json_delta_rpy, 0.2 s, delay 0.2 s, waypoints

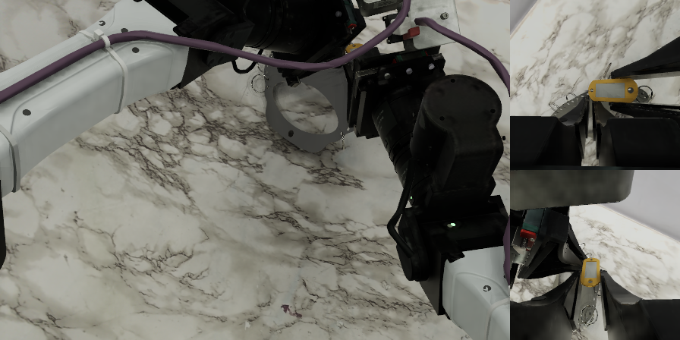R 525 27 147, 79 58 -19, 59 -81 -1, 20. L 542 58 119, 51 -62 -59, -80 -60 -6, 2. Camera 134 -4 755, 36 14 -92, 37 -93 0

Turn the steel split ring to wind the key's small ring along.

{"right": {"position": {"x": 0.0, "y": -0.8, "z": 1.9}, "rotation": {"roll": 0.0, "pitch": -0.1, "yaw": -0.5}, "grip": 0.00}, "left": {"position": {"x": -1.8, "y": -0.8, "z": -1.0}, "rotation": {"roll": -0.7, "pitch": 0.1, "yaw": -0.5}, "grip": 0.00}}
